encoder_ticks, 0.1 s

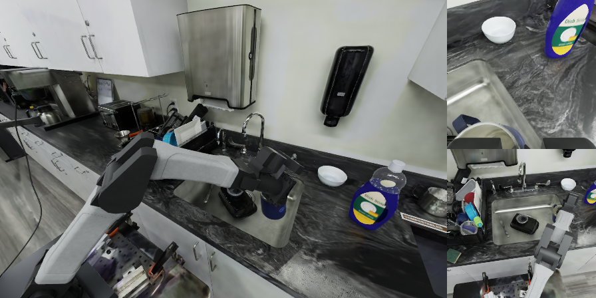R joints -35 136 107 -8 1 0, 509 -357 264, 65 -47 -60, -58 -82 1, 7. Camera 73 -404 721, 72 46 -52, 52 -85 -3
1651,3595,3264,1960,2054,2047,7

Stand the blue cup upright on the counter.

1615,3581,3317,1953,2048,2043,0
